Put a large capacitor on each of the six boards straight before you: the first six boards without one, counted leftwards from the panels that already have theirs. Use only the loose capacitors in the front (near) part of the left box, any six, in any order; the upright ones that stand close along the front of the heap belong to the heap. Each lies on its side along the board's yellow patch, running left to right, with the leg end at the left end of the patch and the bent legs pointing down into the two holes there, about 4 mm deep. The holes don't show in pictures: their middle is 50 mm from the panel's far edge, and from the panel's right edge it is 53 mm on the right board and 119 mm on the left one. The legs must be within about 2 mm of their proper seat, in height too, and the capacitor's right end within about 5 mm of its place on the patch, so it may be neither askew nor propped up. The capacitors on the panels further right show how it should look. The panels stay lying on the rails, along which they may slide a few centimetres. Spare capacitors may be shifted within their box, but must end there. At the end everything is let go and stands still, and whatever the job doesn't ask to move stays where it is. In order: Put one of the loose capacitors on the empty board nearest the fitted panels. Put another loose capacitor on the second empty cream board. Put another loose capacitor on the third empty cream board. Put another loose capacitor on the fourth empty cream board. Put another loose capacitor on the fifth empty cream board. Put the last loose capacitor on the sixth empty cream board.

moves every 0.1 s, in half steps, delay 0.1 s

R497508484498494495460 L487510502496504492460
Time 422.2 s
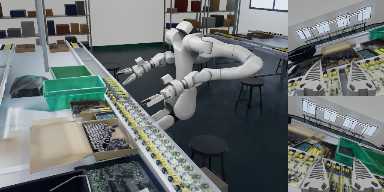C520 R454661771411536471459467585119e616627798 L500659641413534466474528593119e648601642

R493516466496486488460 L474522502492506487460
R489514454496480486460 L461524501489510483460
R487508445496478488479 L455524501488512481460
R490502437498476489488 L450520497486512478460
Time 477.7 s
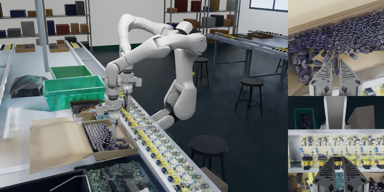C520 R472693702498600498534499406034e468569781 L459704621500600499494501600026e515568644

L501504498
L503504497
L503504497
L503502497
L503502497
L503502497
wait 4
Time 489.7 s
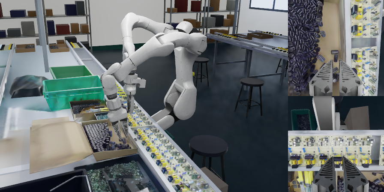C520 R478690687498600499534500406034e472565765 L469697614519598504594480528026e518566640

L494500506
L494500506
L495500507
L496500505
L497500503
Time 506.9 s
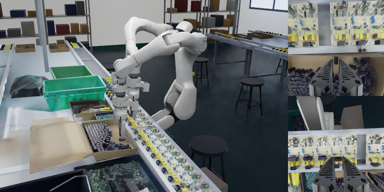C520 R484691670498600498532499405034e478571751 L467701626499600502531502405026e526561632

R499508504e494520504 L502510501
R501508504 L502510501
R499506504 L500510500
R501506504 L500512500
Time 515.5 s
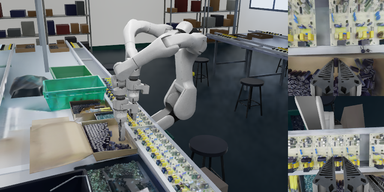C520 R483695671498600499532500405034e477575751 L467704626499600502530502405016e524564633

R500500500
R500500500
hold
hold
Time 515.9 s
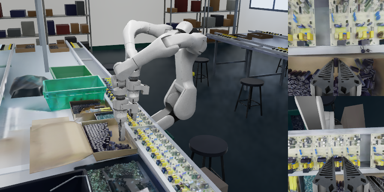C520 R483696672498600499531500405034e476576752 L467704626499600502530502405016e524564633

hold
R499498497500500500520 L500492500
R499498497500498500520 L500482500
R501476498500500500513 L500470500
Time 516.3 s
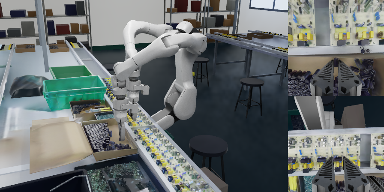C520 R483696672498600499531500405045e476576752 L467704626500600502530502405016e525563633

R503456499 L501464498
R501446498490482499500 L501456498
R498448499482464498500 L499450496
R494448500475448500500 L503446503508500507500
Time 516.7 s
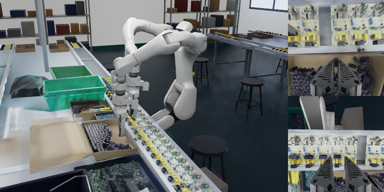C520 R483689672499600495539496408052e475572756 L467696626500600502530502405016e527559632

R490450499468440500500 L507446511519500511500
R490454503467440503500e472494592 L510452520528502516500
R487460506468442506500e474508593 L514460528531502519500
R496464501466442507500 L522468535531500519500
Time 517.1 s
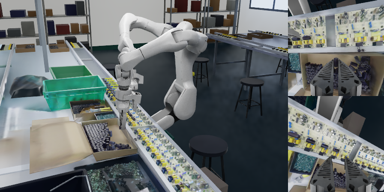C520 R479679670502595470577479440052e470568774 L469686632490597520527522406016e539556624

R492468504464444511500 L520472539532500517500
R496468501465446515500 L520474541531502519500
R494470500464446519500 L522478541531502519500
R493474495462448523500e499546589 L517482542530500517500
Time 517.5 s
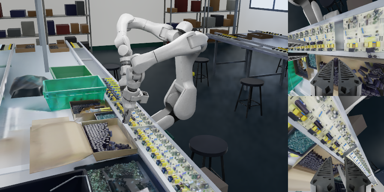C520 R477673669508586449597481483052e467572791 L473680641478588542521546414016e554559615

R493476491460452522500e504554586 L514484539528500516500
R496482488460456524500 L511490536524500515500
R494488485461458527500 L509492535523500514500
R500496483464466525500 L505492534521500514500
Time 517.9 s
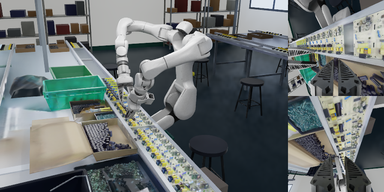C520 R474668665512570430598503520052e468581804 L475676649470576558515563424016e563564611

R499502478466470524500 L502492530519500513500
R509518469480482514500 L498492525514500509500
R508532458492496504500 L494494523510500508500
R509532463 L495498513504500506500
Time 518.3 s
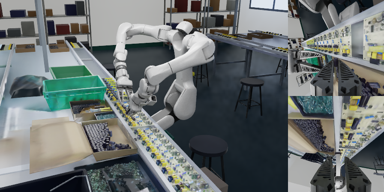C520 R474671659515560422593518532052e469589808 L475674655465567566511572432016e567567610

R506522470
R500508483 L499502497e495490502
R499500491 L498502495e492490504
R495496496 L487490495
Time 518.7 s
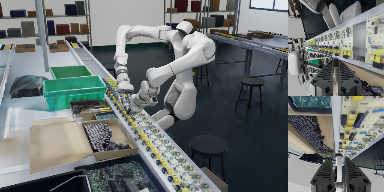C520 R476674656515560422593518532052e468591804 L476675655465566566511573432016e567568610

R495498496 L496498499
R495498496 L505508498
R495496496 L504506499
R497498497
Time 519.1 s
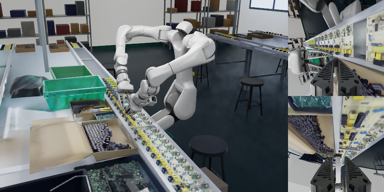C520 R476674655515560422593518532052e468591803 L476674655465566566510573432016e567567610

hold
hold
hold
hold
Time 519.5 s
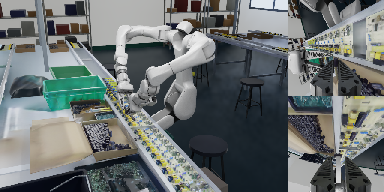C520 R475674655515560421593519532052e468591803 L475674655465566566510573432016e568566610

L505490491
L511480481
R497488516 L521468465
R494478530 L524460455
R490468554491496501500 L514464473511504510500
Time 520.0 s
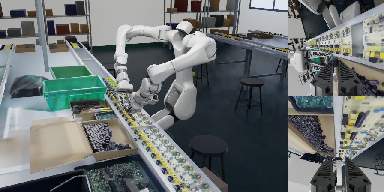C520 R474671657514559421593519531052e470592808 L478669650465566566509573432016e570567610

R485470573482492502500 L504472495524508523500
R476484581465490505500 L489504532526510528500
R472500581451488506500 L475530559526510528500e454540499
R481528548455492501500 L476538568522508522500
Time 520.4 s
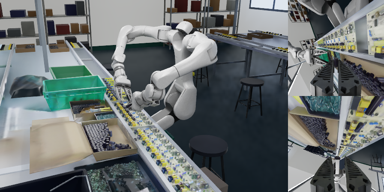C520 R470665670519540410589533533052e475597820 L476665655459546579489584446016e568571609

R495542509463494502500 L478534564519506517500
R514536473480496502500 L478518556514504513500
R523530459494498498500e497546465 L483512549509502510500
R518514460e497528473 L490504528505502504500
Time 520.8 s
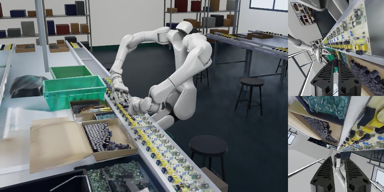C520 R469669668520525405587539529052e479610820 L472669665457534584479587454016e561576610

R511522474 L499504510
R506516489
R501508496
R497506501
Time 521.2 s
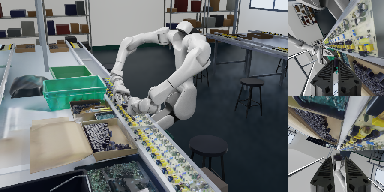C520 R471671664521524405588538529052e478613817 L471669667457533584478587455016e559578610

R497506501
R497506501
R499506502
R499504502
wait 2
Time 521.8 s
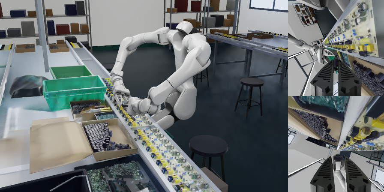C520 R471672664521525405588538529052e478613816 L471669667457532585478587456016e559578610

hold
R500502500
R502504501
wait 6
R500500500501500498478
R500500500501500498478
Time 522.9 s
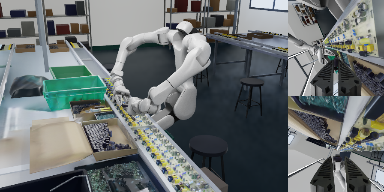C520 R471672664521525405588538529041e478614817 L471669667457532585478587456016e559578610

R500500500500500500490
hold
hold
hold
R500500500500500500506
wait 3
L500500500500500500514
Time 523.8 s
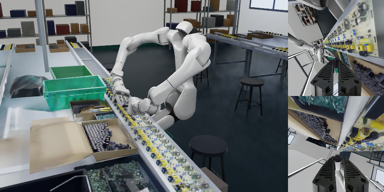C520 R471672664521525405588538529035e478614816 L471669667457532585478587456016e559578610

L500500500500500500511
L500500500500500500506
hold
hold
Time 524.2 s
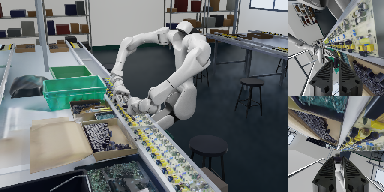C520 R471672664521525405588538529035e478614816 L471669667457532585478587456026e559578610

hold
L502498494
L506496487
L512494479
L514494473
R498498506507502492500 L516494467494500498500
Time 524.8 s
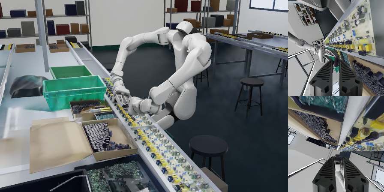C520 R471672664521525405588538529035e478613817 L472667664457531585478587457026e561577610

R497498514512504485500 L517494464489500496500
R504500514524506474500 L515492457485500495500
R505502510533508465500 L515490452483500494500
R509500505542510458500 L517492445482500492500
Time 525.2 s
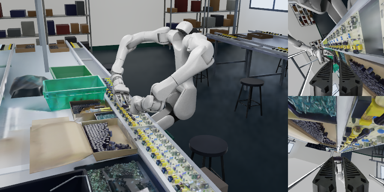C520 R471672665521535409594517529035e476607817 L476666657459540582482584450026e565573609

R511504506548512453500 L517492440480500491500
R518504502552514453500 L516494436478500490500
R518498498552516455500 L517494434479500493500
R523500495552518459500e469456424 L517494432479500493500
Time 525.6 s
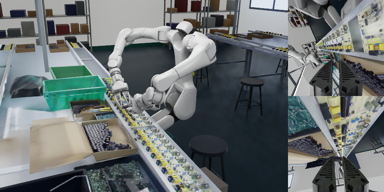C520 R473674666528556422595473515035e471596809 L480665645462553576487578439026e569569610

R517504493556520462500e473462406 L519492434480498491500
R523512495558524467500 L518490436480498491500
R522512493559526472500 L519494433480500491500
R523508489558530478500 L517494432480500491500
